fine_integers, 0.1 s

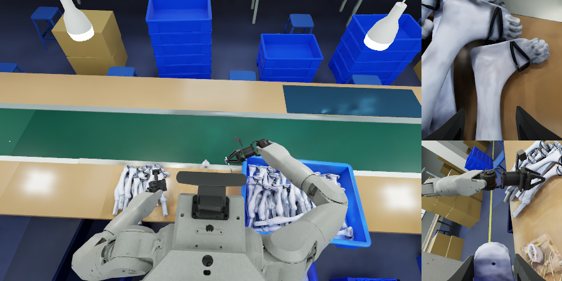R 522 -82 303, -34 91 -23, 59 1 -81, 34. L 480 337 45, 59 11 -80, 18 -98 0, 45. Camera -98 -6 1460, 54 2 -84, 4 -100 0
52198,-8238,30348,-16097,-8186,-1659,3448,47958,33674,4515,-29139,-2687,-9673,4523

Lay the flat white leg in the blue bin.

52199,-8238,30348,-16111,-8196,-1660,0,47801,33609,2611,-29177,-2676,-9565,4602
